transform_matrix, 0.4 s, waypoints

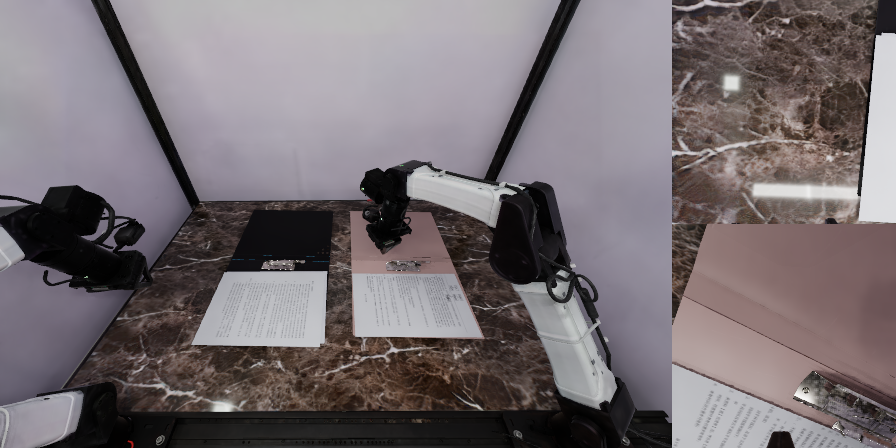R 399 -128 76, 9 4 -100, 42 -91 0, 0. L 240 432 148, 35 3 -94, 8 -100 0, 38. Camera -87 1 582, 76 0 -64, 0 -100 -1
right matrix: 0.904 0.418 0.089 0.399 0.416 -0.908 0.042 -0.128 0.099 -0.001 -0.995 0.076; gripper: 0.000
left matrix: 0.932 0.082 0.352 0.240 0.076 -0.997 0.030 0.432 0.354 -0.001 -0.935 0.148; gripper: 0.038

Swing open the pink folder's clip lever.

right matrix: 0.898 0.428 0.101 0.375 0.425 -0.904 0.048 -0.143 0.112 -0.001 -0.994 0.117; gripper: 0.058
left matrix: 0.933 0.080 0.351 0.240 0.075 -0.997 0.029 0.432 0.352 -0.001 -0.936 0.148
